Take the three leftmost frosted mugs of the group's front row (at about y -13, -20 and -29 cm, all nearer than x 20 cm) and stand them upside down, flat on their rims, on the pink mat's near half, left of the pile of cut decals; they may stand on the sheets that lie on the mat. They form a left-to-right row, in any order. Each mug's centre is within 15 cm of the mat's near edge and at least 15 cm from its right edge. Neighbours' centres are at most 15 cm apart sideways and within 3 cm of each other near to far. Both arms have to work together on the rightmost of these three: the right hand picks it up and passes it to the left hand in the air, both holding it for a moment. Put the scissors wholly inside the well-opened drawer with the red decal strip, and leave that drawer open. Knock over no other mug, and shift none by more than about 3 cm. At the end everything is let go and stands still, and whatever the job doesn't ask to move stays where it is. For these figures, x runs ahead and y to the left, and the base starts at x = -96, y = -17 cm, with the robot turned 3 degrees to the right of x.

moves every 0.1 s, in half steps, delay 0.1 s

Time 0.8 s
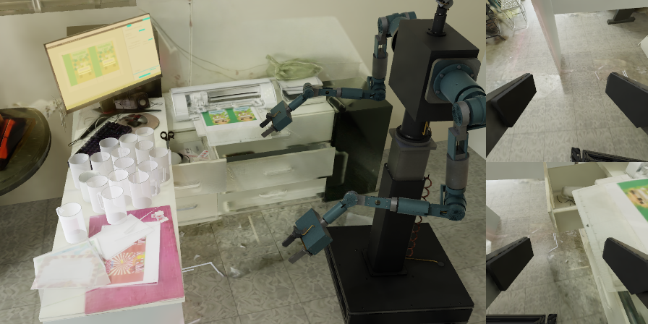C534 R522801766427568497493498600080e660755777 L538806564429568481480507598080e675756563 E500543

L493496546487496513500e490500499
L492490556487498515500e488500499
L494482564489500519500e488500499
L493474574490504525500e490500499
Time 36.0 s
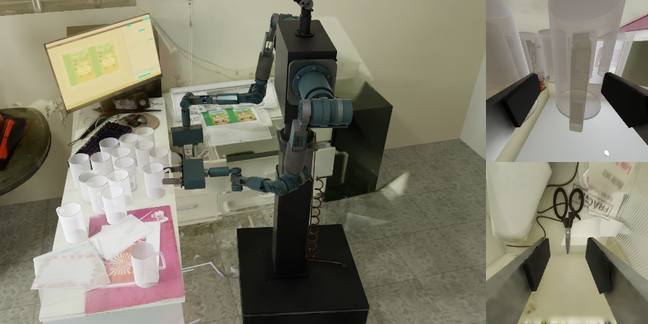C534 R430836762499600501597500525040e515750759 L419782646401501487513499401070e533751589 E500543

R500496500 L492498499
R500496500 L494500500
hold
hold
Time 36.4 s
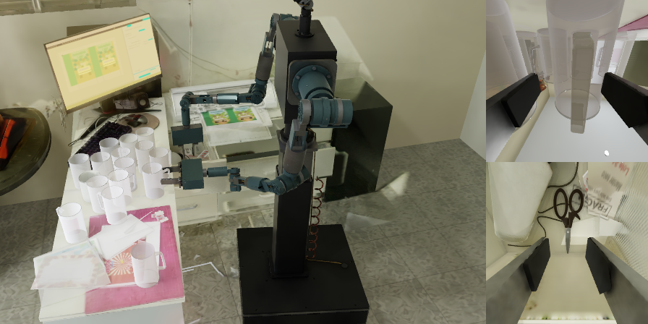C534 R430835762499600501597500525040e515750759 L417782646401500487513499401070e532750589 E500543

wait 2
R502496496 L504500496
R502494494 L506500494
R500494494 L508500495
R500494494 L508500497
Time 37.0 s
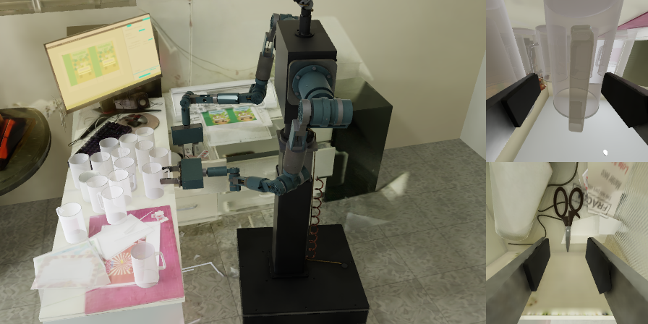C534 R430834761499600500597500525040e516750758 L417781645401500487513500401070e533750589 E500543

R500494494 L506500496
R502496494 L506500496
R502496496 L506502496
R500494496 L506502496
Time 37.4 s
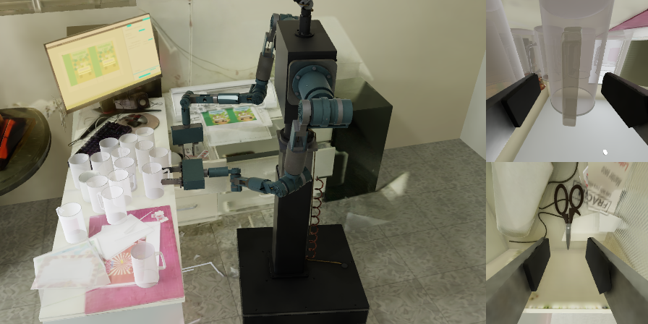C534 R431833760499600500597501525040e516750758 L418781644401500487513500401070e534751587 E500543

R500494494 L506500496
R500496496 L504500496
R500498498 L504502496
R500496496 L506502496
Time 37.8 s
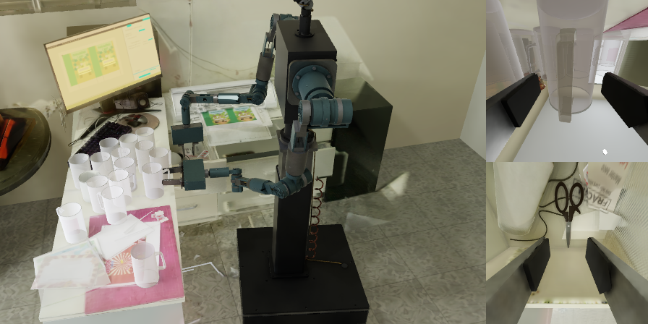C534 R431832759499600500597501525040e516750757 L419781644401500487513500401070e535752587 E500543

R500494494 L506500496
R500494494 L506500496
R502496496 L506502496
R502498498 L504502498
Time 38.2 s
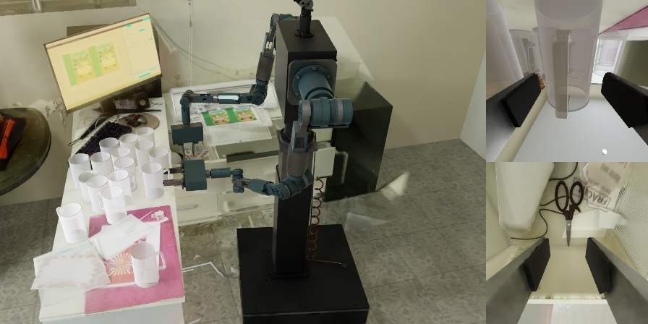C534 R431831758499600500597501525040e516750757 L421781643401500487513500401070e536752586 E500543

R500498498
hold
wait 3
R501492492 L504500502502498500460
R503484486 L508500503502498502460
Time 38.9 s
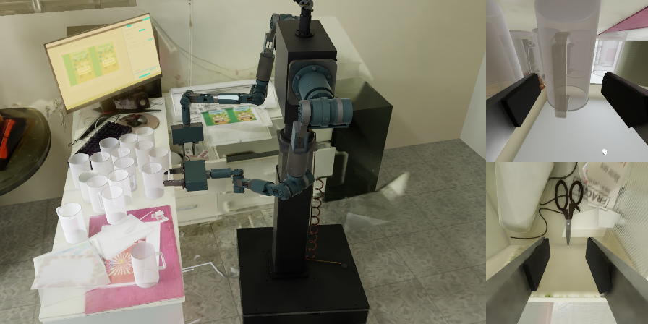C534 R431830757499600500597501525040e517751757 L421782643401500486514500401059e536752585 E500543

R501482484 L504500502500500500460
R503484484 L500500500500500500466
R503482482 L500498500500500500482
R503482482 L500500500500500500490
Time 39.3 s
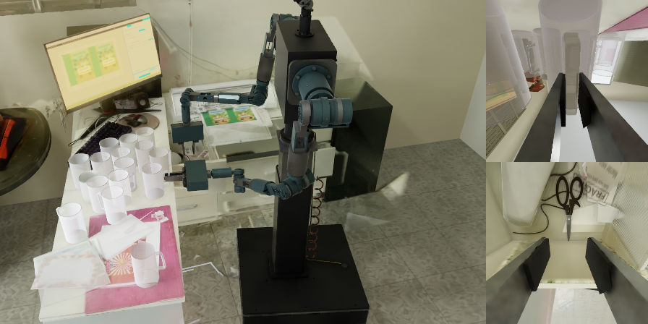C534 R432827754499600500597501525040e517751755 L422782643401500486514500401011e537752586 E500543

R503482482500502500500 L500502500500500500490
R503482484 L500500500500500500490
R503482484 L502496498
R501482484 L502494498
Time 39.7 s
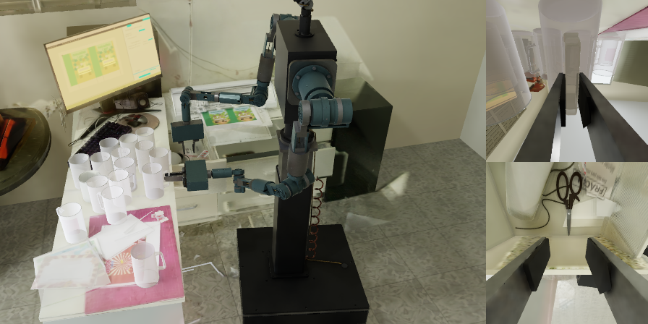C534 R432823751499600500597501524040e518751753 L422782643401500486514500401011e537752586 E500543

R501490490
R501490488 L504490496
R503484484 L507482492
R503482482500498500500 L509480491
